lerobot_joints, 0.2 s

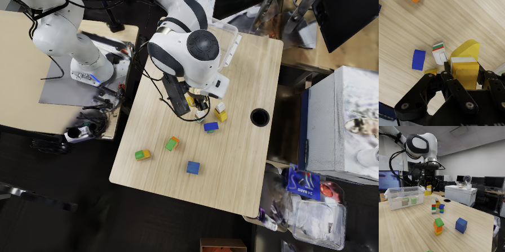R joints -6 4 -16 -117 4 121 -52, 525 -201 195, -1 2 -100, -49 87 2, 43. Camera 531 -458 876, -3 22 -98, 99 12 0
{"j1.pos": -6.2, "j2.pos": 4.4, "j3.pos": -15.6, "j4.pos": -116.9, "j5.pos": 3.8, "j6.pos": 120.7, "j7.pos": -52.4, "grip.pos": 49}

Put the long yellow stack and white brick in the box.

{"j1.pos": -3.7, "j2.pos": -3.9, "j3.pos": -13.1, "j4.pos": -126.2, "j5.pos": 0.3, "j6.pos": 123.4, "j7.pos": -53.6, "grip.pos": 4}
